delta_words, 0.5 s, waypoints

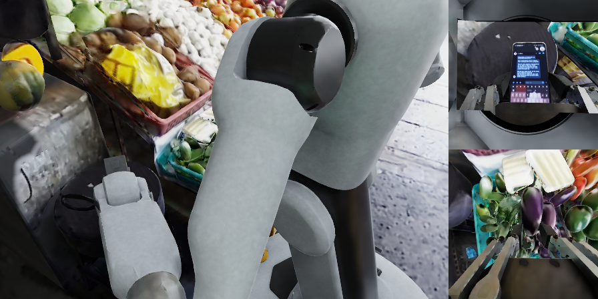R 60 689 863, -34 86 37, 73 0 68, 32. L -254 725 614, -20 77 61, 95 1 31, 78. Camera 687, 0 66 75, 100 0 0

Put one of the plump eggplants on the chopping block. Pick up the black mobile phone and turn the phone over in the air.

R left 119 up 20 near 39 tipaway 1 ccw 32 tipleft 1 close 15 L right 10 up 134 near 117 tipaway 8 ccw 12 tipleft 5 close 17
